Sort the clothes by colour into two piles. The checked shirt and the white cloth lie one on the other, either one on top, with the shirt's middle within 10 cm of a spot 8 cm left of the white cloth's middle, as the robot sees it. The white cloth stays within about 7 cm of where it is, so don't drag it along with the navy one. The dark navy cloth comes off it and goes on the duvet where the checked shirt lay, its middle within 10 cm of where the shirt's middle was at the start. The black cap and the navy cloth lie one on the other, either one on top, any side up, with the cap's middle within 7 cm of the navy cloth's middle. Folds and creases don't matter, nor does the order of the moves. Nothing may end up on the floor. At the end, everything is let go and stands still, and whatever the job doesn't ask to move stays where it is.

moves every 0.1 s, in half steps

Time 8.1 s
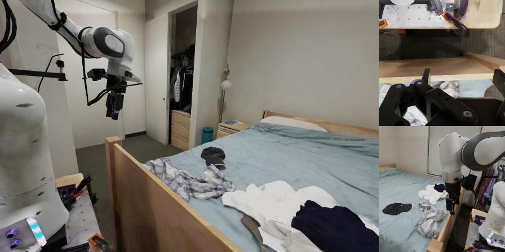C515 R420542407487597479437508577088e378439319

R528510507503506496500
R555522514505512496500
R573530519506516495500
R586538519506518493500
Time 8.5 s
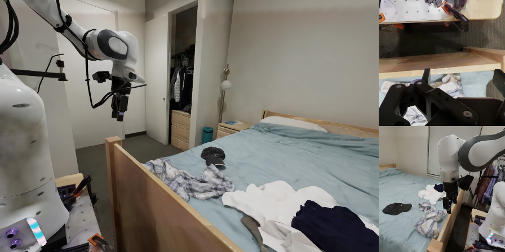C515 R426544409488598483441507580088e379438321

R591540519506520493500
R586538519506520493500
R589538520506520493500
R591536524507520490500
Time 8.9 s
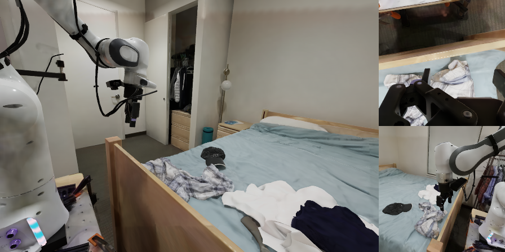C515 R439550412490599488449506586088e384436328

R586532524505518491500
R590532527506520493500
R591530530506520493500
R590530528506520493500
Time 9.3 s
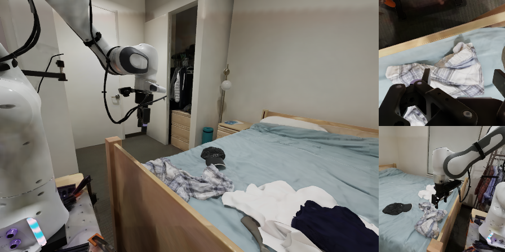C515 R451555415493599492457504590088e391435334

R592532528506520493500
R590532528506520493500
R586532528506518493500
R566522522504514494500
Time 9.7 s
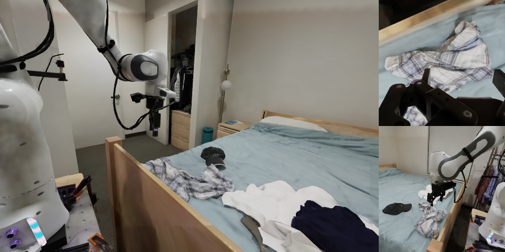C515 R463559418496600496465502594088e398435340

R558520519503512496500
R551516518503512496500
R550512517502510495500
R544512515502510495500
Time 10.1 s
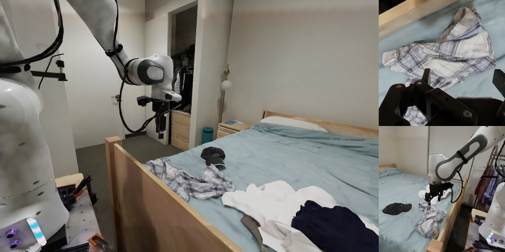C515 R469562420497600498469501595088e403435344

R539510513502508495500
R536508510503508496500
R533508509501506497500
R532506507501506497500
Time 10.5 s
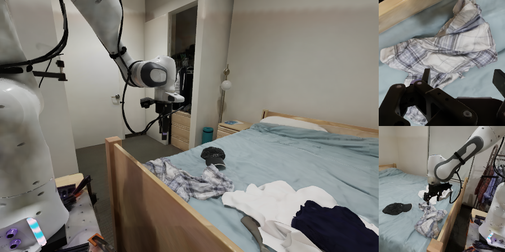C515 R472563421498600500472500596088e406435345

R532506507500506496500
R528506507500506496500
R522504505
R518502505
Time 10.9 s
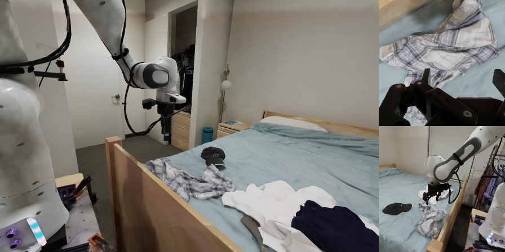C515 R474564421499600500473500596088e408436346

R515500504
R514498502
R513498500
R513500500
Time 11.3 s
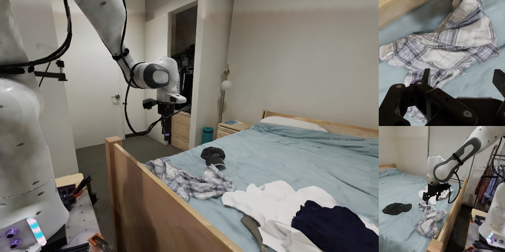C515 R475564422499600500474500597088e408436346

R512500501
R507500501
R503500501
R501500502
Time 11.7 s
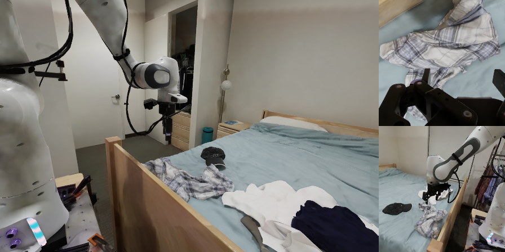C515 R476564422500600500475500597088e409436347

hold
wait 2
R501530497
R500560496
R501580493
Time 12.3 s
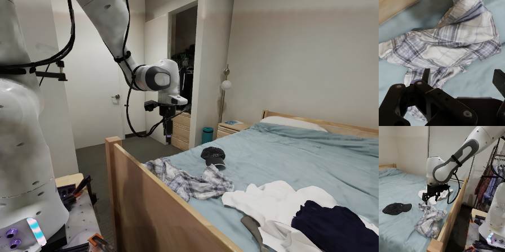C515 R477568422501600500474500597088e411436348

R499598489499498503500
R499604489
R499596489
R499596489
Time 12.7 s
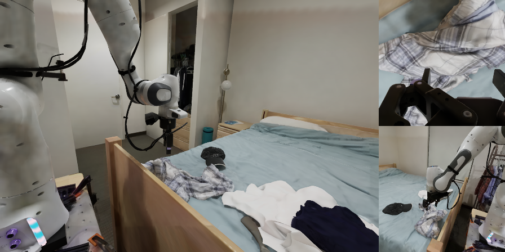C515 R477582421500600500474500596088e420440354

R499590489500498500500
R500576491
R498568492
R497556493
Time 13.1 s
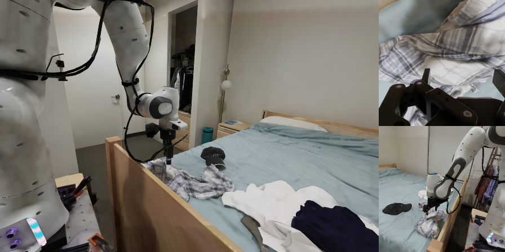C515 R478594420500600500473500596088e429444359

R497546495
R496536497
R497530499
R498524501
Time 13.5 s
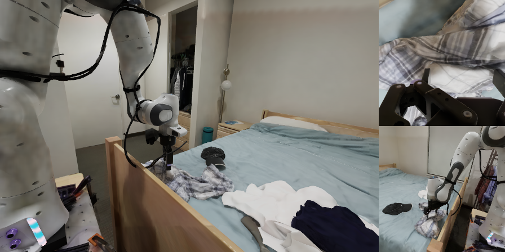C515 R478600419499600500473500596088e433446361

R497518504
R497516504
R497516504
R499518503
